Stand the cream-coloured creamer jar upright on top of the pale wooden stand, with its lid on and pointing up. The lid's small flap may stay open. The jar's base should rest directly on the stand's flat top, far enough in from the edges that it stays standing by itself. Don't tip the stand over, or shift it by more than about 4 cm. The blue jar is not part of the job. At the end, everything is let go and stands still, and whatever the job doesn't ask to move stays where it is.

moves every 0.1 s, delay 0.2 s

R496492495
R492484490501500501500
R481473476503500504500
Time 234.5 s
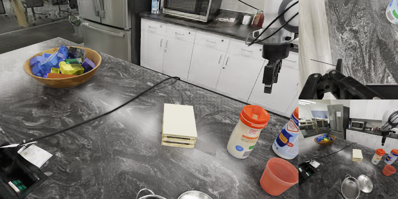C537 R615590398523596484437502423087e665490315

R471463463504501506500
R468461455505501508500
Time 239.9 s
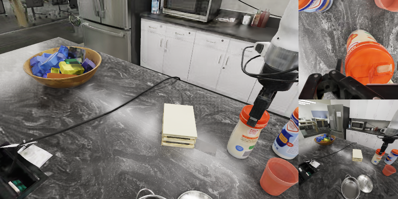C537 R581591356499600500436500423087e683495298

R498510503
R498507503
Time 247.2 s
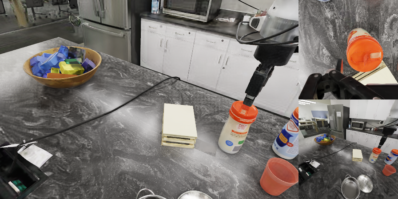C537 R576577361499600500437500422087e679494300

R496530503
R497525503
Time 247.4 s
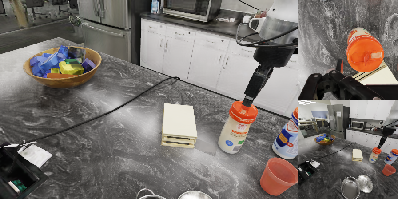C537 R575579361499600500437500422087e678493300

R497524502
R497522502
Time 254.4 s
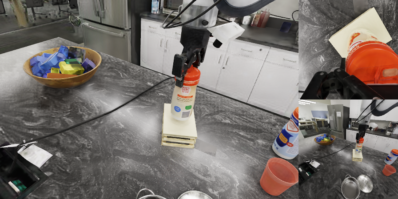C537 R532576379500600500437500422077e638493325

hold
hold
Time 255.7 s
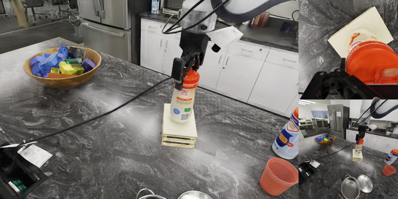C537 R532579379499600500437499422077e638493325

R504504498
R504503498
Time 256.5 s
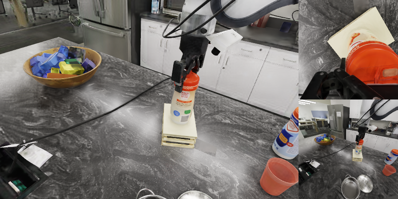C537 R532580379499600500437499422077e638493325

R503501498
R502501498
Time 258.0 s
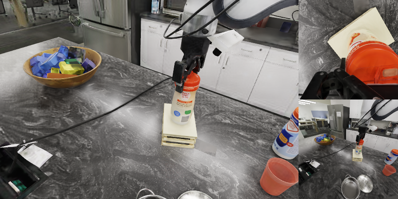C537 R532580379499600500437499422077e639493324

R501501499500500499511
R499499500500500500506
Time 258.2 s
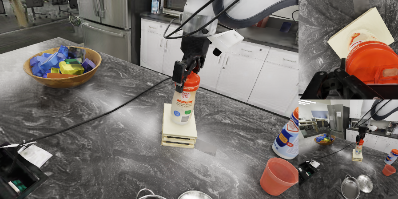C537 R533580378499600500437500422081e639493324

R496496502
R495494503
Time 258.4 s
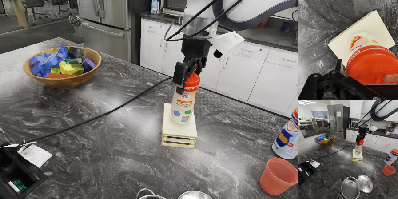C537 R534582378501600499437500422088e639493324

R495494503
R495495503
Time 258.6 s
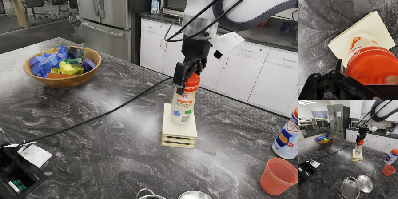C537 R534582378501600499437500422088e639493324

R496496502
R497499502
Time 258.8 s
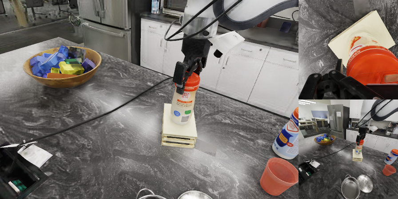C537 R533581378500600500437500422088e639493324

R498500501
R499491501
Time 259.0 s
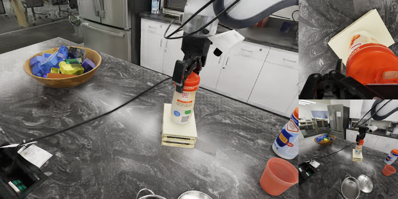C537 R533580378499600500437500422088e639493324

R499481501
R500464500
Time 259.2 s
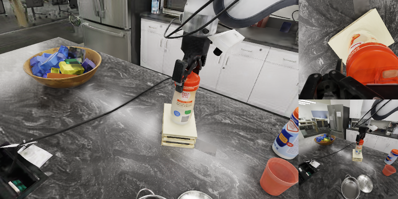C537 R533580378499600500437500422088e639493324

R501452499
R502447499
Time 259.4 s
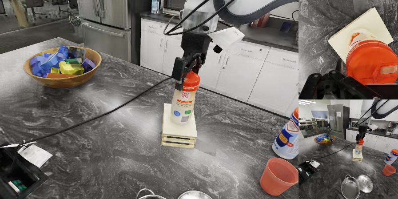C537 R532576379499600500437500422088e639493324

R502447499
R501465499
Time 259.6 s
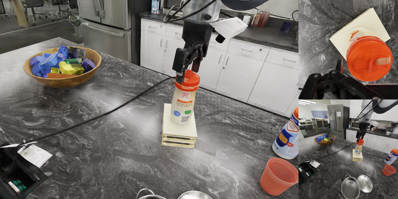C537 R532568379499600500437500422088e640492324

R501483499
R500497499
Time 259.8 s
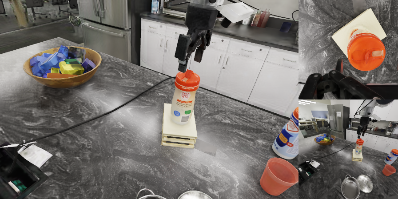C537 R533560379498600501437500422088e640492323

R500503499
R500503499
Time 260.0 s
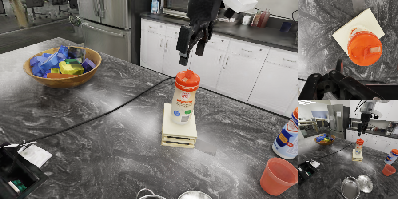C537 R533558379498600501437500422088e640492323

R500503499
R499503500
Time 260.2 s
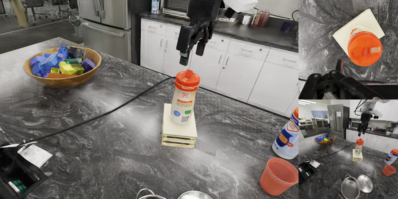C537 R533558378499600501437500422088e640492323

R498503500
R498502501
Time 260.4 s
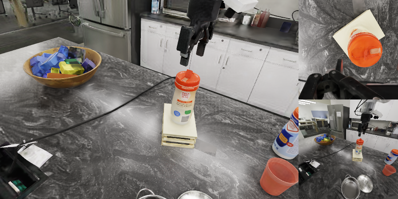C537 R533559378499600500437500422088e640492323

hold
hold
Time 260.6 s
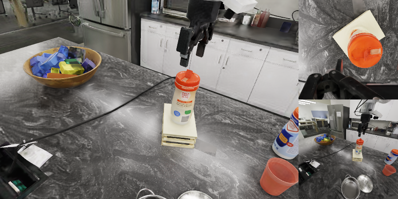C537 R533559378500600500437500422088e640492324

hold
hold
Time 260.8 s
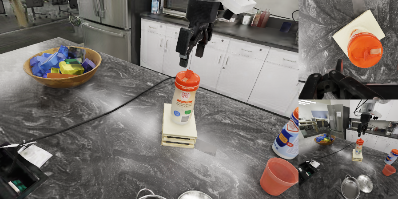C537 R533559378500600500437500422087e640492324

hold
hold
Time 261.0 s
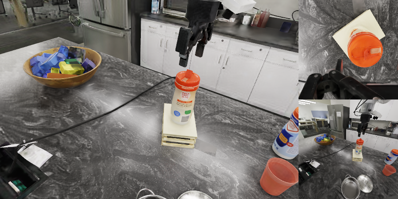C537 R533559379500600500437500422087e640492324

hold
hold
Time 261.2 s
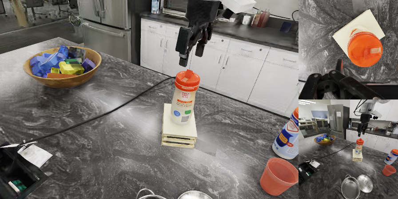C537 R533559379499600500437500422087e640492324

hold
hold
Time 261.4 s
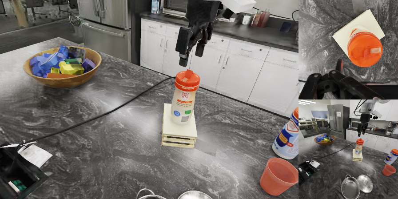C537 R533559379500600500437500422087e640492324

hold
hold
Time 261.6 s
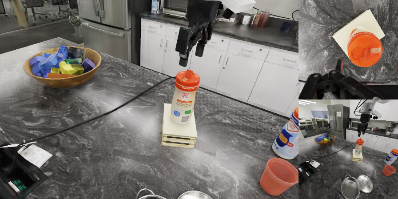C537 R533559379500600500437500422087e640492324

hold
hold
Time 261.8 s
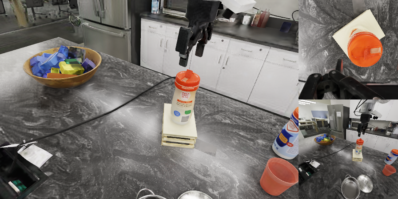C537 R533559379500600500437500422087e640492324

hold
hold
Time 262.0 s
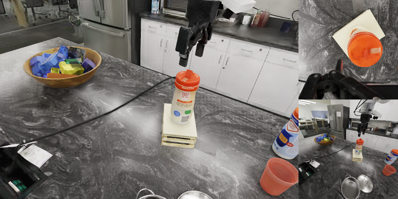C537 R533559379500600500437500422087e640492324

hold
hold
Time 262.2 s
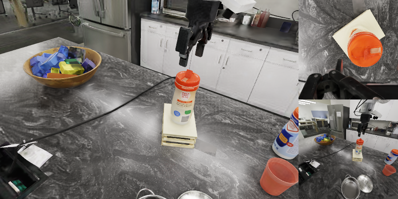C537 R533559379500600500437500422087e640492324

done
